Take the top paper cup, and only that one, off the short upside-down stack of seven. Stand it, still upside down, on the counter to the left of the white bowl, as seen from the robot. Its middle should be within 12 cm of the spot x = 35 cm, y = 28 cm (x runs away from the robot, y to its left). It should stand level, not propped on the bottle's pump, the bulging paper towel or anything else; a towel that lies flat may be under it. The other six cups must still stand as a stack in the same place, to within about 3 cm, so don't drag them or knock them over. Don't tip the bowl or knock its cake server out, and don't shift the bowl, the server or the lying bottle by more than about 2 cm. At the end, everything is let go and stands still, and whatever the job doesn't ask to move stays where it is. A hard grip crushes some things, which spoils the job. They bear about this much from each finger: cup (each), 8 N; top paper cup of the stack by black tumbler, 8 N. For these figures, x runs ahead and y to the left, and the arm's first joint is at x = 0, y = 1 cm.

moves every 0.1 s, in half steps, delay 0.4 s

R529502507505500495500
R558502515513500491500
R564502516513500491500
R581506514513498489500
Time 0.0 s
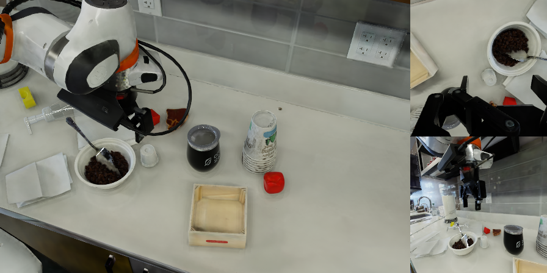C551 R453698411495600503418494557089e389602314

R591506517512496486500
R600506521512496486500
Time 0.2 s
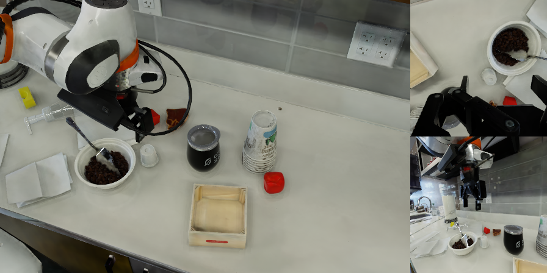C551 R456698412497600506418494557089e390602315

R606504522514496487500
R611502526514496487500
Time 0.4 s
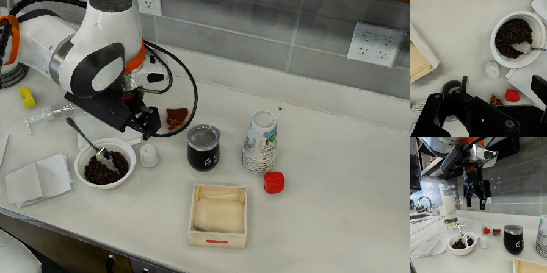C551 R461699413499600510418494557089e391602316

R613500526514496485500
R613500528512496484500
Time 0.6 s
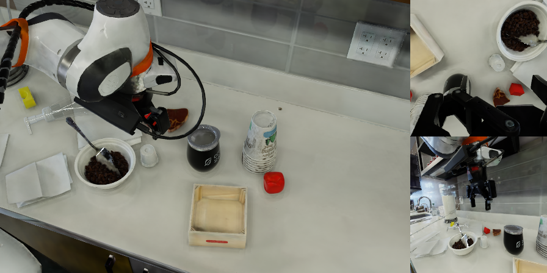C551 R467699414502599513418494557089e392601317

R612500530514496487500
R610502532514496487500
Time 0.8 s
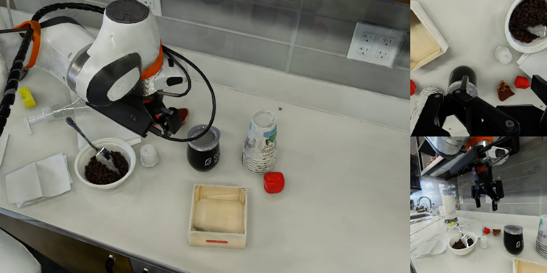C551 R472700415504599516418494556089e394601319

R610502532514498487500
R609502534516498487500
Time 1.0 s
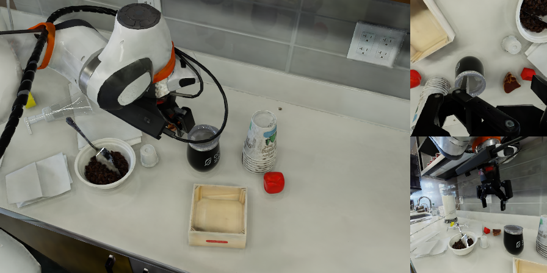C551 R482700417509598520417496556089e397600322

R607500535515498489500
R609500535515496489500
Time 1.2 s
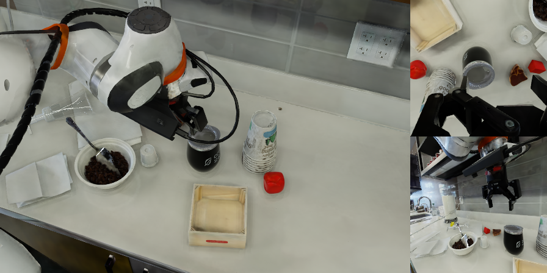C551 R487700418511597523417497556089e399600324

R611500536516496487500
R610500538516496487500
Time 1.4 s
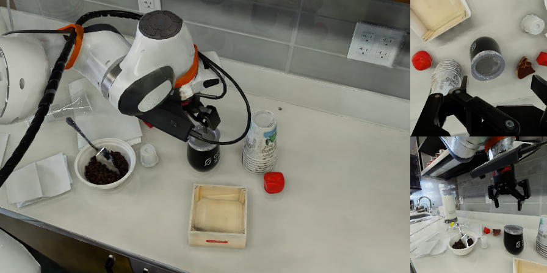C551 R494701420514596526417497556089e402600328

R610502538516496487500
R606500539516496487500
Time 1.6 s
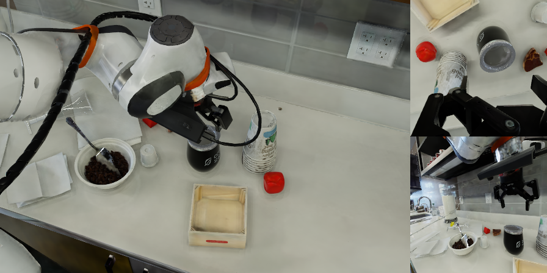C551 R503701422517594530417497555089e406600332

R598500535514498487500
R583498531511498488500
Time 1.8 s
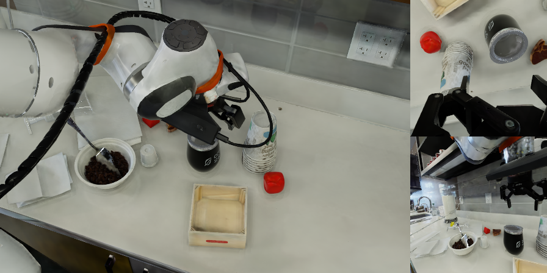C551 R508701423519592533417498555089e409600335

R571498528509498488500
R562496526509496490500
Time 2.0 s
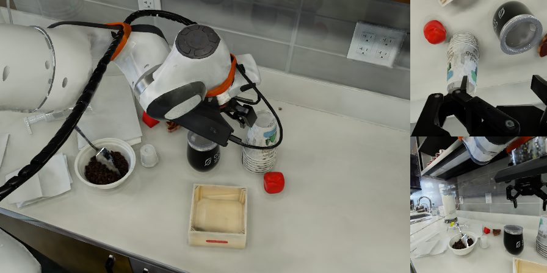C551 R515702425521591537416497555089e412601338

R554494522509496490500
R549494518506498491500
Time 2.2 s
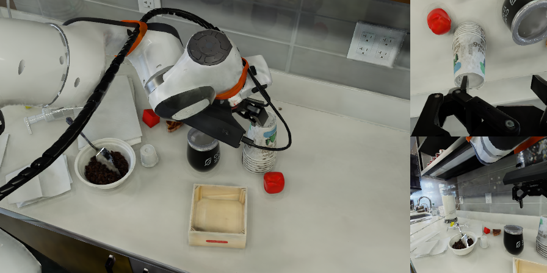C551 R522702427524589540416498555089e415602343

R544494515506498491500
R540494514506498493500
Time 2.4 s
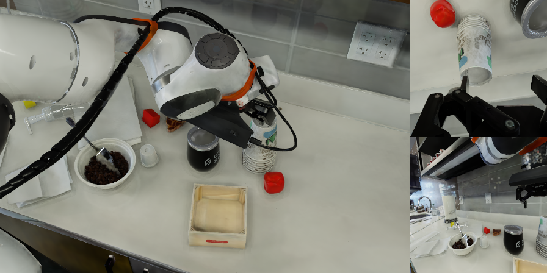C551 R525702428525588542416498554089e417602345

R538494514506498493500
R538494512506500493500
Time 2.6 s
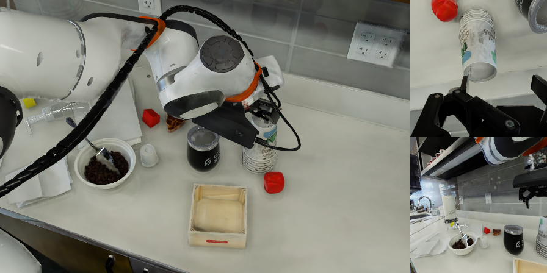C551 R527702428526587543416498554089e418603346

R537494509504500493500
R531494508504500493500
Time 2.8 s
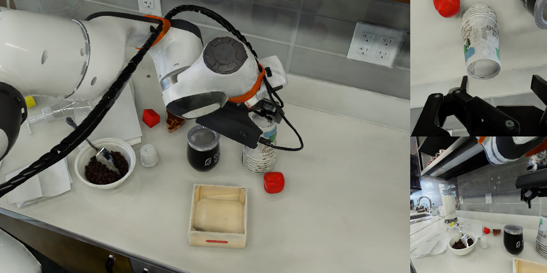C551 R529703429526586544416498554089e419603348

R525494506503498495500
R519494505
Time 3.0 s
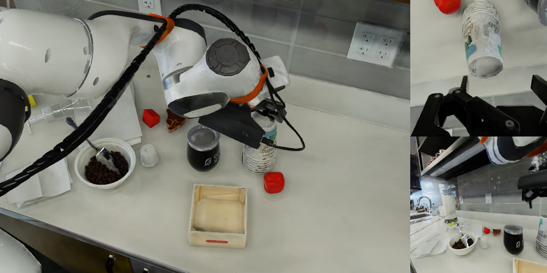C551 R531703430527585545416498554089e420604349

R517492504
R517492504
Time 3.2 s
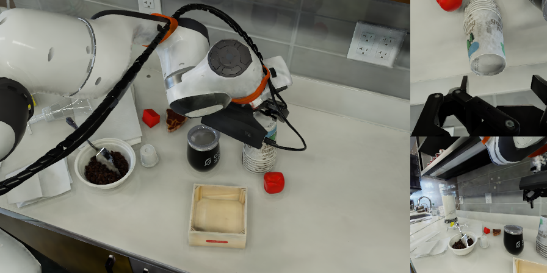C551 R532703430527585545416499554089e420604349

R516492504
R514494503
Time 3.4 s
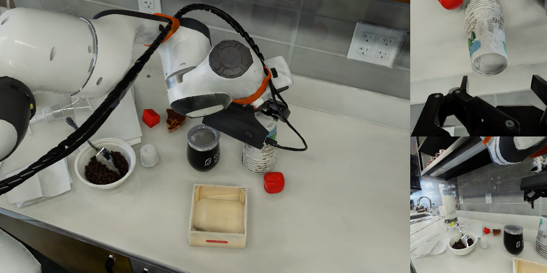C551 R532703430528585545416499554089e420604350

R510498502
R506500501
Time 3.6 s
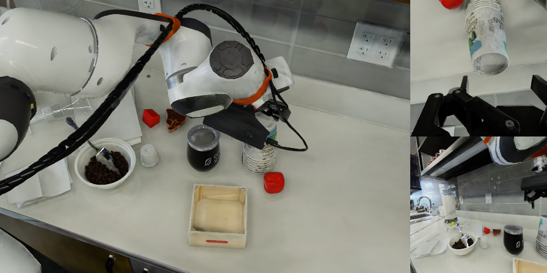C551 R533702430528584546415499553089e420604350

hold
hold
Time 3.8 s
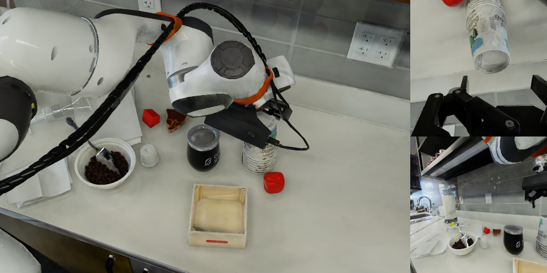C551 R534702431528584546415499553089e421604350

hold
hold
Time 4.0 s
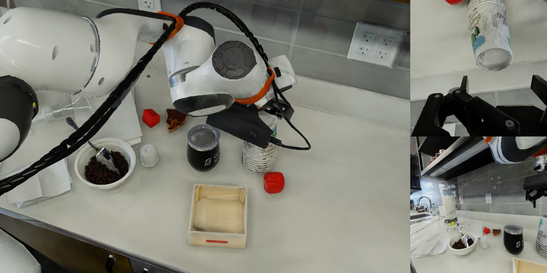C551 R534702431528584546415499553089e421604350

hold
R502524499
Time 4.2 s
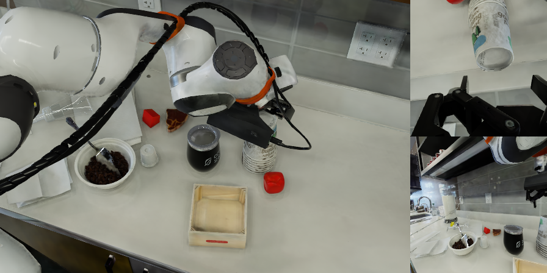C551 R535702431529584546415500553089e421604351

R505550495
R505572495
R505584495
R501568496496500499474
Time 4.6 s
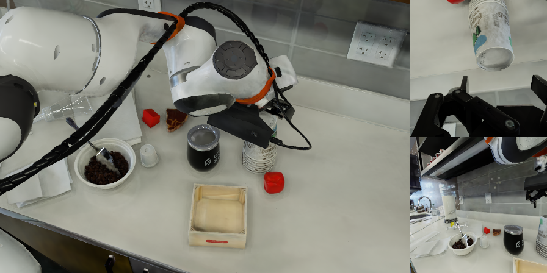C551 R535703431529584547415499553089e422605351

R500546498496500499474
R498524500498500500477
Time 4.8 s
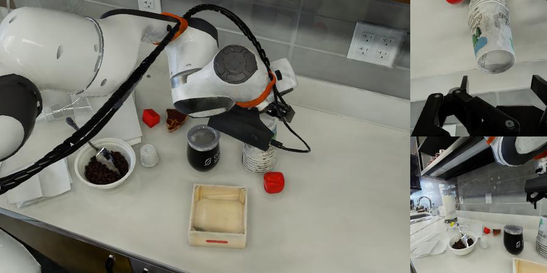C551 R535708431529583547415499553089e423606353

R498510501500500498488
R498512501
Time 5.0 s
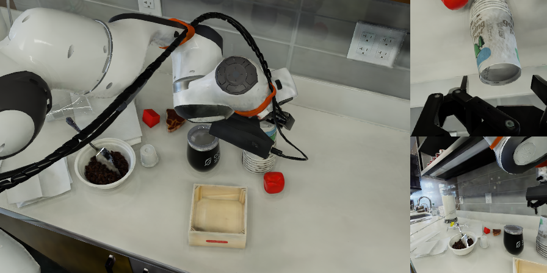C551 R536713430529584547415499553087e425607355

R498518500
R496524499
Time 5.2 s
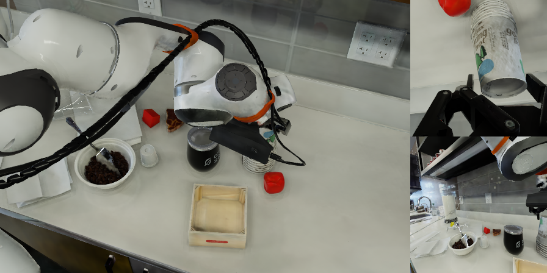C551 R536716430529584545415500553066e426608357

R497530497
R497528497
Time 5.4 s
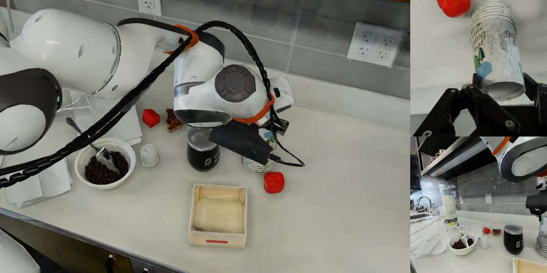C551 R536716430529584546416500553063e426608357

R497526497
R495506497
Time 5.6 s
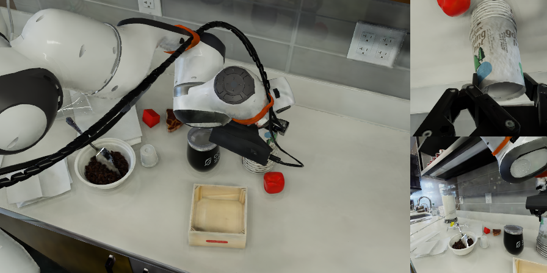C551 R536717431530583547416500554064e426608357

R495486495
R495468495
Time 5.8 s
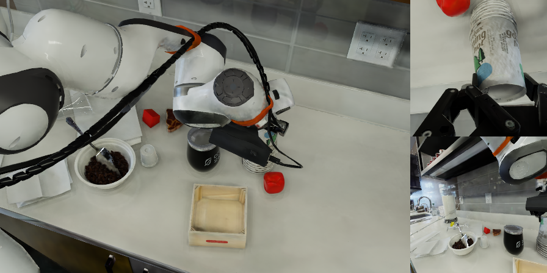C551 R536717431530583547416500554064e426608358

R495448495
R493452496
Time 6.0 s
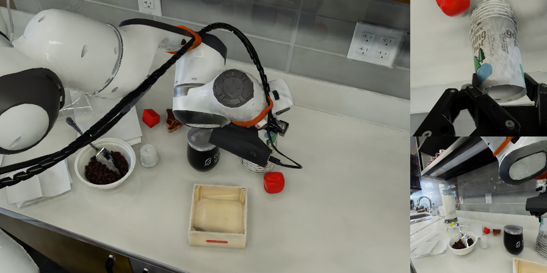C551 R536717431530583547415500553064e426608358

R486462499
R482478498500500506500
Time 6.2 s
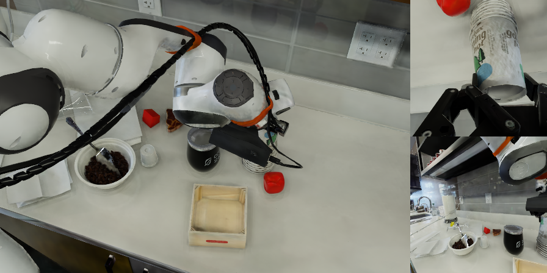C551 R536717431530583546415501553064e426608357

R480488497500500508500
R480492497498500508500
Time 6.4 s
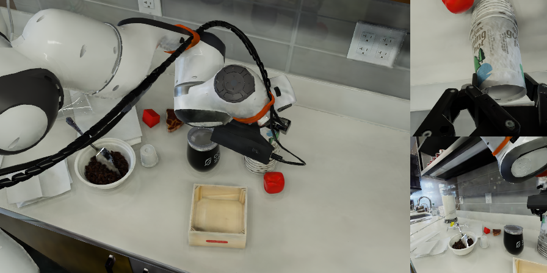C551 R538713431532583546416502554064e426607356

R480492497499498506500
R484492498
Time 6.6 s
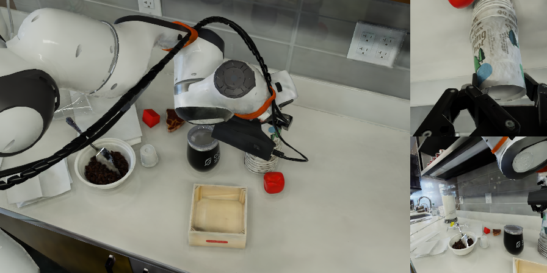C551 R538711431532583546416502554064e425607356

R486494497
R489498495
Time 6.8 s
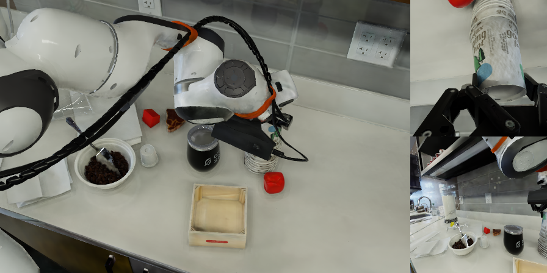C551 R538712431531583546416502554064e425607356

R491502494
R495502497
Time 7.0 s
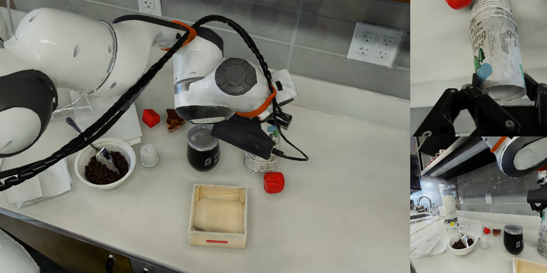C551 R537711431530584546415501553064e425607355

R497502497
hold
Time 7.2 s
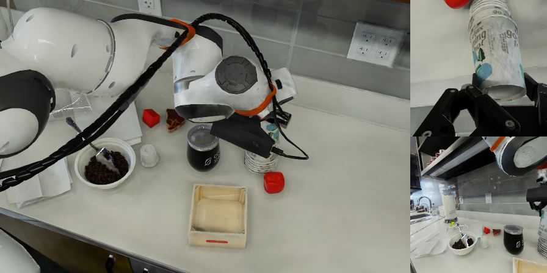C551 R536710431529584546415500553064e424606355

hold
hold
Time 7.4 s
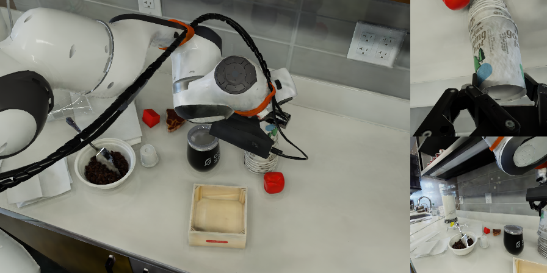C551 R536710430529584546415500553064e424606354

hold
R502464500
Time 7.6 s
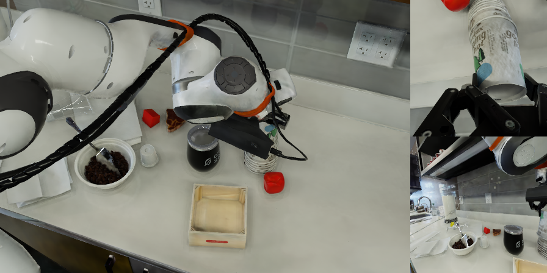C551 R535710430529584546415500553064e424606354

R502426500
R500380502
R499348504
R473368508504502501500
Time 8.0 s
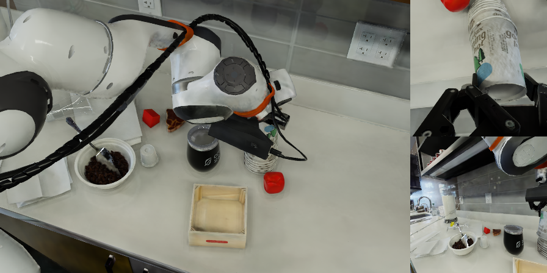C551 R535709430529584545415501553064e423606353

R448402510
R424438514501504502500
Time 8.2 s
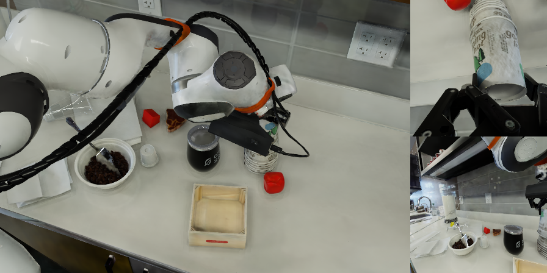C551 R535704430529584545415501553064e422605351

R409472516501506502500
R399490516500506502500
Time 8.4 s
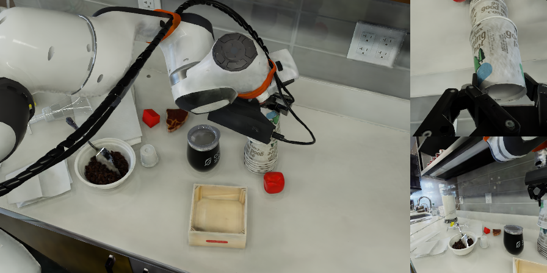C551 R535692430530584545415501553064e418603346

R398496514502506500500
R426496508503506497500
